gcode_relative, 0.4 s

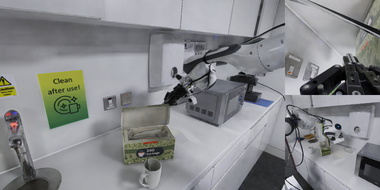R 716 66 215, 44 57 -70, -87 46 -18, 0. Camera 148 650 552, 75 -58 -31, -61 -79 0

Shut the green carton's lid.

G91 G1 X-38.8 Y25.0 Z-1.7 A-0.4 B2.0 C-2.4 S0.0
